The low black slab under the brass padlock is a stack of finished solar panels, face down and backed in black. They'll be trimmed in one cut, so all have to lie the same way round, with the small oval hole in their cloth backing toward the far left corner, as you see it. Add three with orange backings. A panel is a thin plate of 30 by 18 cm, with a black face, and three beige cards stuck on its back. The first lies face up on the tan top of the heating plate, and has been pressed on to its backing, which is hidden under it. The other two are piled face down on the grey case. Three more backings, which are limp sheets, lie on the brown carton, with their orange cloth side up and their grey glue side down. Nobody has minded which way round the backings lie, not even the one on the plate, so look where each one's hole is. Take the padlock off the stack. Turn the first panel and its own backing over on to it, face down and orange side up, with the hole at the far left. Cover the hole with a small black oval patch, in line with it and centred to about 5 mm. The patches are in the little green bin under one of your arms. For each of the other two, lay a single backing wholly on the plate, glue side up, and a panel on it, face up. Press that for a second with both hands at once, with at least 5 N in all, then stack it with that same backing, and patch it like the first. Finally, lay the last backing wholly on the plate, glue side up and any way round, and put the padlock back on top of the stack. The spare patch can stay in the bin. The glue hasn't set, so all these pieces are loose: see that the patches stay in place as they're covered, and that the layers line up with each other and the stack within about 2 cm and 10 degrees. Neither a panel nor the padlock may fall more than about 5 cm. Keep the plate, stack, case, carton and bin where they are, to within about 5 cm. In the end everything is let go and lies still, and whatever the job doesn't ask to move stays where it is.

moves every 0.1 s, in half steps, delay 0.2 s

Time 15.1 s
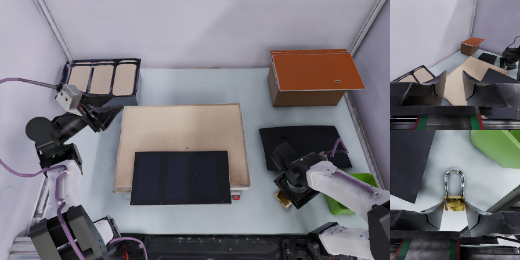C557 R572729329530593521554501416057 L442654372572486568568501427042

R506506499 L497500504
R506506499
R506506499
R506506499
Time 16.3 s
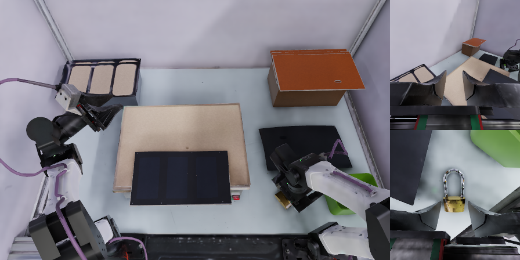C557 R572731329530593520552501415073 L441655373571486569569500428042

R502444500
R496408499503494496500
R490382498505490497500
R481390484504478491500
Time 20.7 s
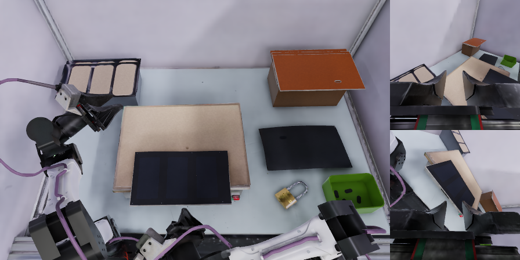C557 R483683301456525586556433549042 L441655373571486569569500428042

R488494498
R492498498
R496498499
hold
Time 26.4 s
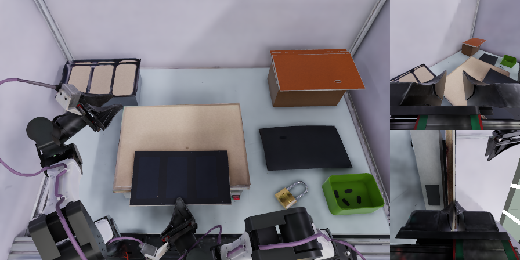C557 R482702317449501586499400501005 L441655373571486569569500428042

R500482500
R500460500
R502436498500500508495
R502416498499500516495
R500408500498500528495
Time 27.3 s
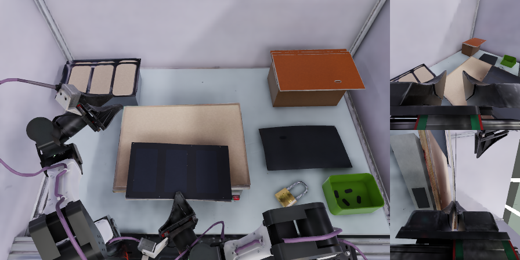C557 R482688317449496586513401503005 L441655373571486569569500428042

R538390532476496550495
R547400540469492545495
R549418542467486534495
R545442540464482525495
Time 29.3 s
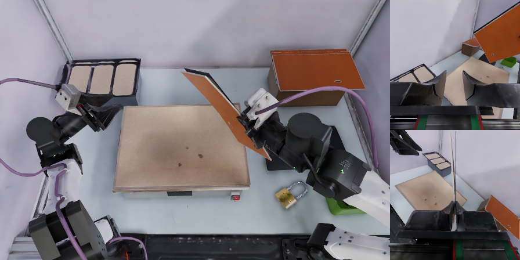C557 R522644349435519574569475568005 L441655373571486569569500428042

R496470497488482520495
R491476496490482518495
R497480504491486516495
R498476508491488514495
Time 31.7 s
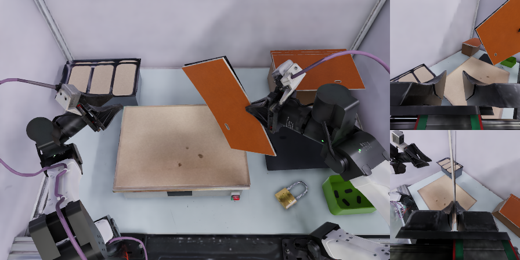C557 R527639353425518564565500576005 L441655373571486569569500428042

hold
R518508502498512512495
R536512505493522523495
R554520507489532533495
R564524505489538536495
R562520506488540540495
R560520508488540540495
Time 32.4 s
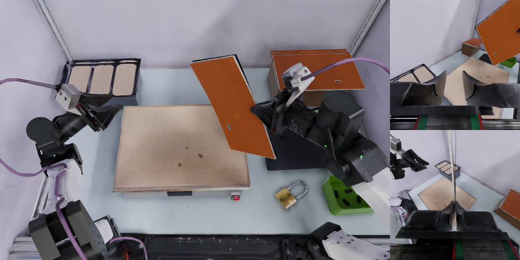C557 R533640354431512571572510568005 L441655373571486569569500428042

R561522512487542542495
R564524515487542542495
R564530515485542544495
R567530513485542544495
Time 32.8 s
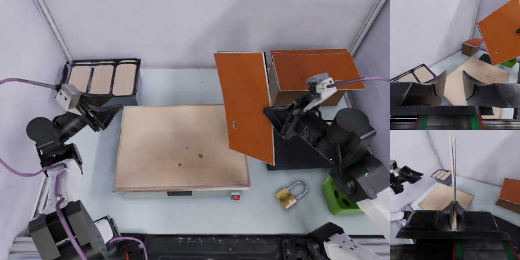C557 R541642354444504582580527554005 L441655373571486569569500428042

R565534513485542544495
R565536513485542542495
R567542513485542542495
R569544514485542542495
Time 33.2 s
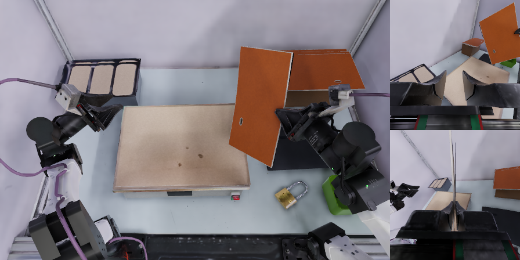C557 R550645356460500592582545536005 L441655373571486569569500428042

R569550514485544544495
R567550511485542544495
R567552510485542544495
R569554510485544544495
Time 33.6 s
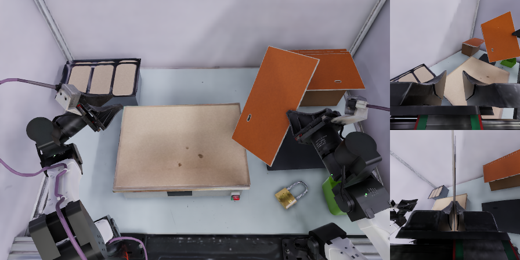C557 R559650357478499598577562518005 L441655373571486569569500428042

R569558510485544544495
R568562508485542542495
R570568508485544542495
R570570506485544542495
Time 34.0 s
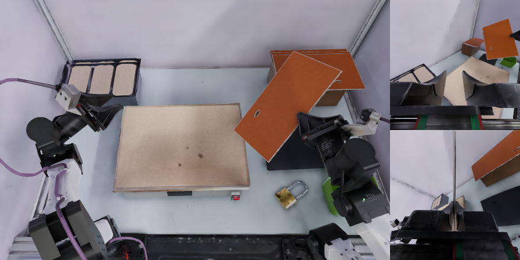C557 R568655358497502600565576501005 L441655373571486569569500428042

R568580506483542542495
R571590504483542542495
R565606501482540539495
R557616499483536535495
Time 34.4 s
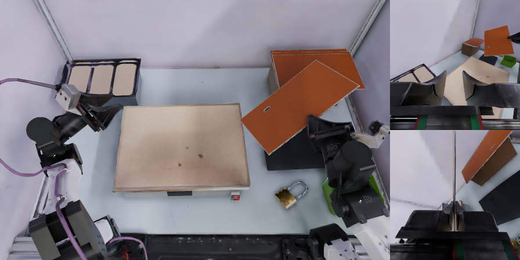C557 R577661360515507599548587487005 L441655373571486569569500428042

R546606497486528530495
R543604499489526526495
R541600498493526525495
R539600500495526525495
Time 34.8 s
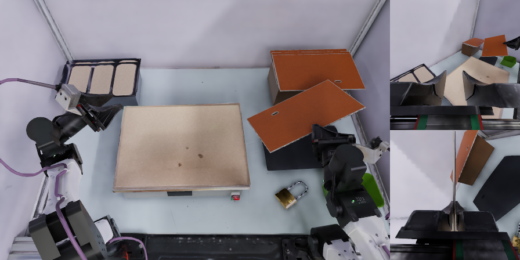C557 R584675360527518595532591474005 L441655373571486569569500428042

R539604500495526524495
R541602500495526524495
R539598500496526522495
R531576498496520518495
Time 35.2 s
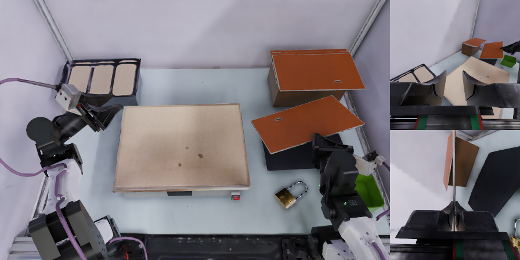C557 R588687360533522592520593470005 L441655373571486569569500428042

R527560497501518515495
R525548497504516513495
R524550495502516511495
R520550494500514510495
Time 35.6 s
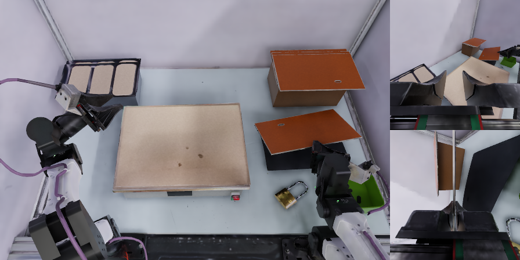C557 R592698361539529588509593465005 L441655373571486569569500428042

R518544493498512508495
R518540491499512506495
R518540489497512505495
R516536489499510506495
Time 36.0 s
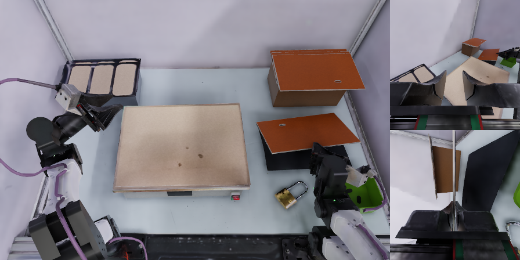C557 R594703362541531586504594465005 L441655373571486569569500428042

R517538487497510505495
R517540487495510505495
R511536486495508503495
R509532486495506503495
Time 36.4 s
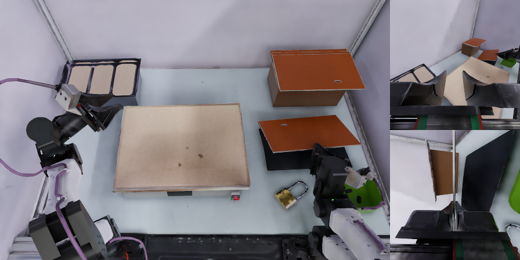C557 R595705362543531585501594466005 L441655373571486569569500428042

R507528485496506501495
R507528485494506501495
R507528485494506501495
R507530483494506501495
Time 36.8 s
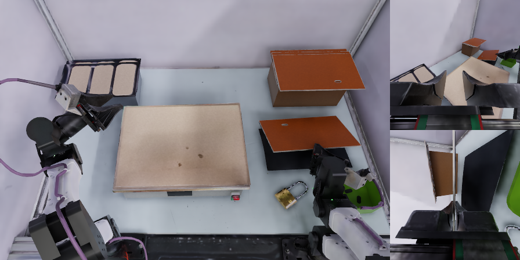C557 R596706363543530585500594467005 L441655373571486569569500428042

R505528485494504499495
R504518489494504499495
R503506496
hold
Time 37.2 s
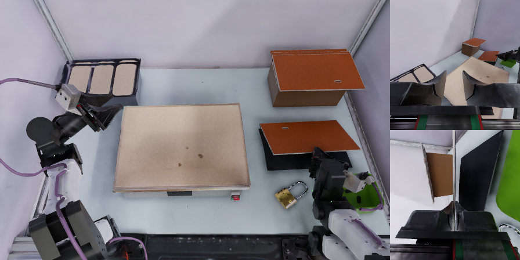C557 R596709361544533583499593464005 L441655373571486569569500428042

hold
hold
hold
hold
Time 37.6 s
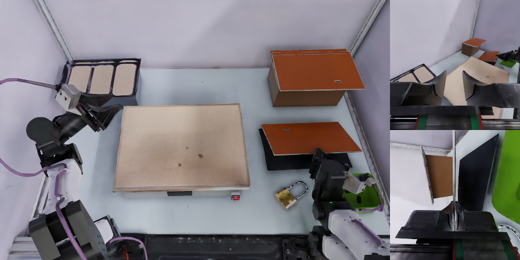C557 R597709360546533583499593464005 L441655373571486569569500428042

R498506500
R498514500
R498522500
R498524498502502498495
R499520496490500498514
R499516496478500498506
R501518494464498497516
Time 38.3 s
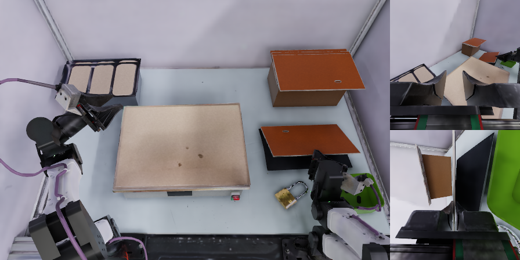C557 R597713360546534582498593462005 L441655373571486569569500428042

R499522494456498497507
R499536484454498497510
R498552471450496496500
R499564463450496496505
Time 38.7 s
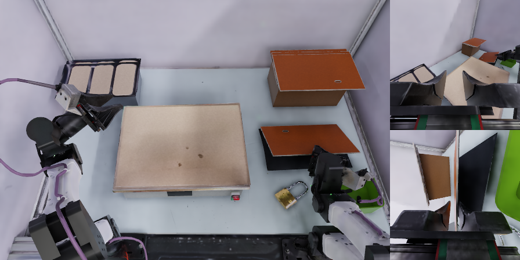C557 R597711362546542578499588453021 L441655373571486569569500428042

R502562462452496496500
R499554463454496497500
R499548465456494495500
R499534457464494497500
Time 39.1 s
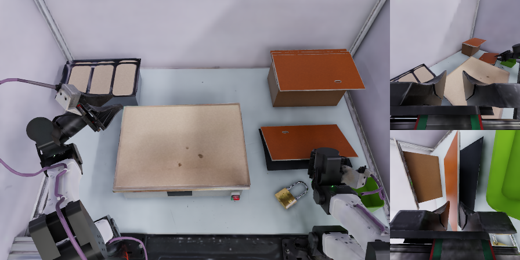C557 R597717359547555569499579438025 L441655373571486569569500428042

R500522447472494496500
R501500445480494496500
R500478451484494497500
R500468461483488493500
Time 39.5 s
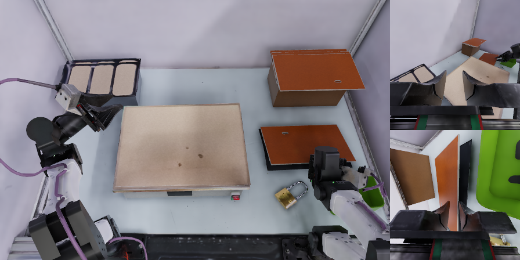C557 R597717355547560565500573432026 L441655373571486569569500428042

R500464467478482489500
R500472471473470482500
R499482473470462478500
R494492478469452471500
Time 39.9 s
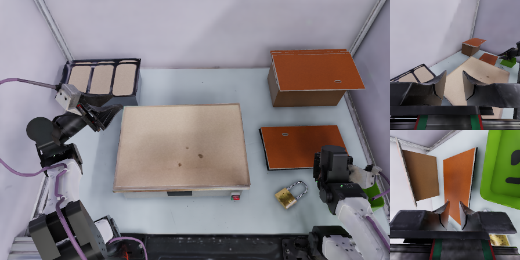C557 R597709354546558567504574433026 L441655373571486569569500428042

R491494482469446469500
R489490485472442468500
R490486490474442468500
R487482491476440467500
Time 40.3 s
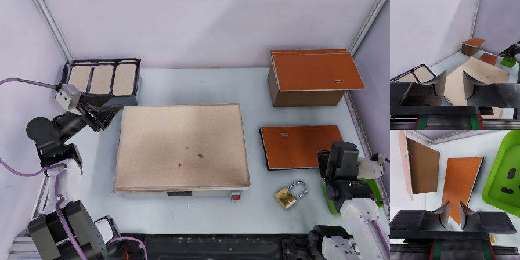C557 R598704353541558570527566430026 L441655373571486569569500428042

R487482493476440467500
R485484493476438467500
R485484493476438467500
R485486493476438469500
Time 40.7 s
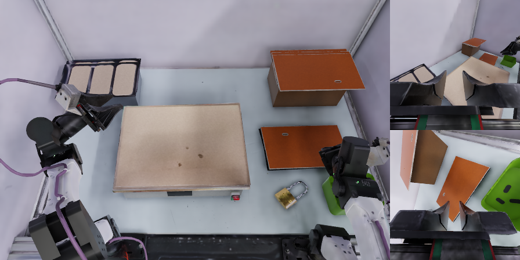C557 R598698354533557576552556435026 L441655373571486569569500428042

R485488493476438469500
R485488493476438469500
R486488491476438469500
R486484491478438469500
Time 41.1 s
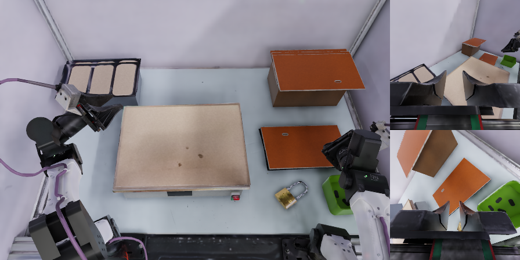C557 R599694355524558578574542447026 L441655373571486569569500428042

R486482491480440469500
R484484491480440469496
R484486491478440469500
R484488489477438471500
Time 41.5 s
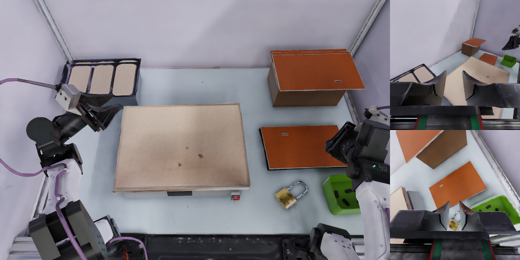C557 R598689356514560579590526464025 L441655373571486569569500428042

R486486489479440471500
R486488487479440471500
R484486487479440471500
R485496485482452480500
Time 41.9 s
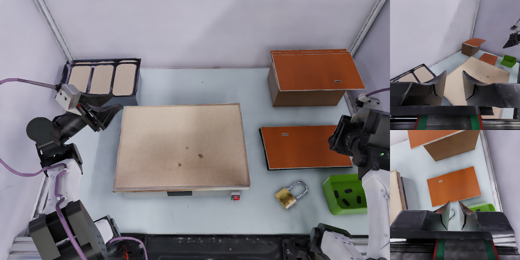C557 R598684357505564577599510486023 L441655373571486569569500428042

R485504483486466489500
R486514481488478498500
R487514483489486502500
R489512485493488505500
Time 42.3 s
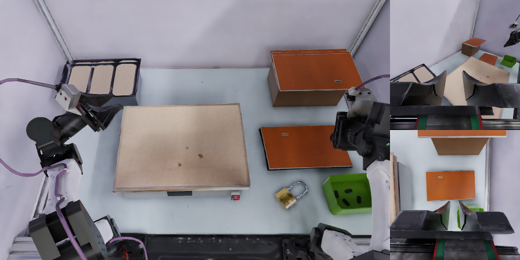C557 R598682357500567574600500501023 L441655373571486569569500428042

R488510487493490505500
R490508490495492505500
R491504494497494504500
R495502497
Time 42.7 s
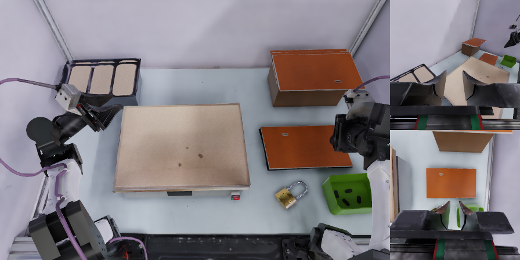C557 R597683355496569572600500505023 L441655373571486569569500428042

hold
hold
hold
hold
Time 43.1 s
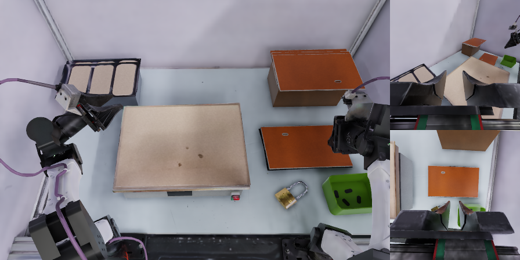C557 R597684355494570571600502507023 L441655373571486569569500428042

R509486528511498498505
R515474556521496498505
R521466580531492498500
R525456597539490498507
R526448603544486497507
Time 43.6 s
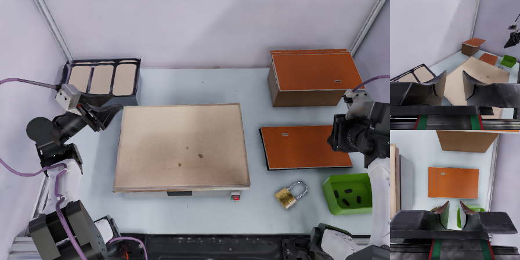C557 R597683357493568573600502507026 L441655373571486569569500428042

R524442603546486497505
R521438606548484495505
R520434604548486495505
R519436598546486495500
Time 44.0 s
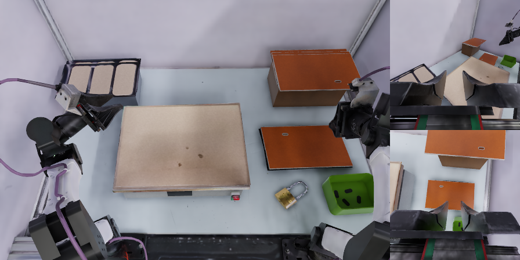C557 R601680370489558581599502512033 L441655373571486569569500428042

R515444577538490495500
R513446566536490495500
R509450555531492496500
R510454553529492496500
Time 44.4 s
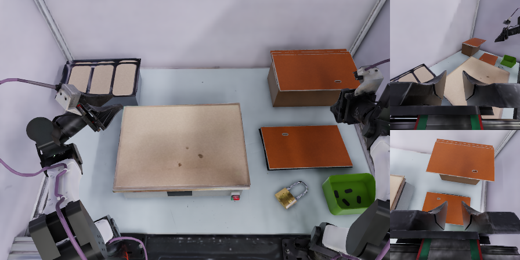C557 R604676383485543589598499518037 L441655373571486569569500428042

R509460547525494497500
R508464540523496498500
R507466534520496500500
R506468532518498500500
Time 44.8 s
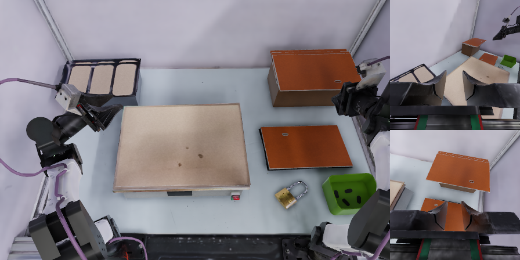C557 R606673389482536592598496521037 L441655373571486569569500428042

R506470530518498502500
R505472527516498501500
R505474526514498501500
R504476519512500500500
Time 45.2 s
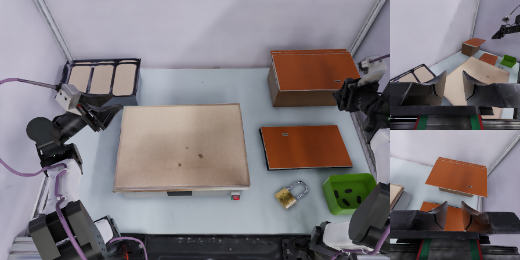C557 R606671392481531593597495522037 L441655373571486569569500428042

R503478515510500500500
R502480511510500502500
R502484509508500502500
R502484509508502502500
